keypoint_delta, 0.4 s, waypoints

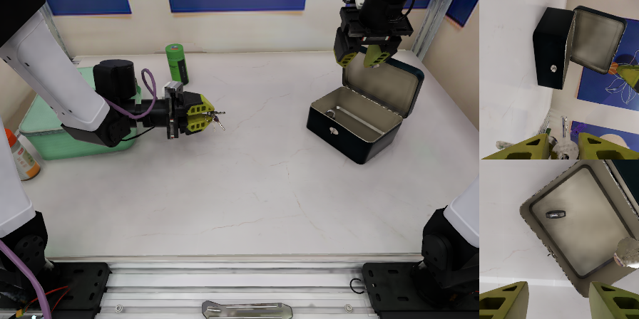R 212 277 494, -3 97 25, 100 2 3, 35. L -74 377 477, 96 17 21, 14 -98 17, 16. Camera 477, -2 74 67, 100 3 0

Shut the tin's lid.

R515494524551503522531501440 L500500501499516496503485501
